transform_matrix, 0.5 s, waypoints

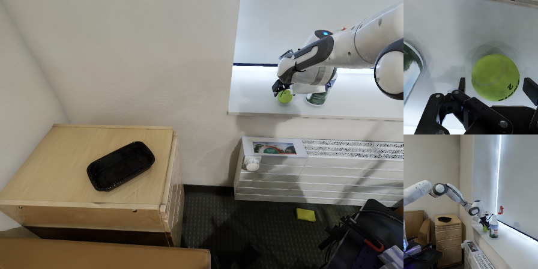R 667 -485 34, 29 -21 -93, 59 81 0, 88. Camera 299 371 605, 53 -47 -70, -67 -75 0
matrix: -0.754 0.588 0.293 0.667 0.550 0.809 -0.208 -0.485 -0.359 0.005 -0.933 0.034; gripper: 0.088

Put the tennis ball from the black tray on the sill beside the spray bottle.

matrix: -0.757 0.588 0.285 0.631 0.551 0.809 -0.204 -0.458 -0.351 0.003 -0.936 0.137
